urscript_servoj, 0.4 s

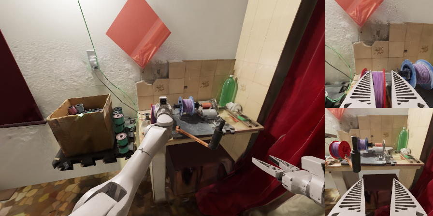R joints -110 -8 43 -134 20 -30 38, 297 -421 143, 93 15 -35, 16 -99 -1, 76. L joints 45 -6 26 -83 -12 25 33, 667 30 238, 99 4 -16, 4 -100 2, 50. Base. Camera -118 27 613, 89 0 -45, 0 -100 0
servoj([-1.9218, -0.1383, 0.7579, -2.3308, 0.3505, -0.5323, 0.6624]) # right
rq_move(94) # right
servoj([0.7862, -0.1035, 0.4597, -1.4558, -0.2133, 0.4427, 0.5702]) # left
rq_move(149) # left
set_base([0.000, 0.000, 0.0000])

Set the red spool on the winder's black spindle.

rq_move(92) # right
set_base([0.020, -0.001, -0.0046])
